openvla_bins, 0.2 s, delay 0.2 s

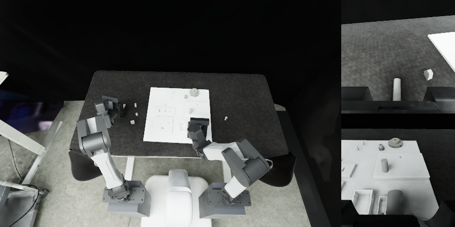R 143 97 1047, 7 -49 87, 100 6 -5, 49. L -299 -15 1132, 25 -44 86, 96 21 -18, 30. Camera 969, -1 -52 -85

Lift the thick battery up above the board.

128 127 128 128 128 128 172 144 129 117 128 140 147 156
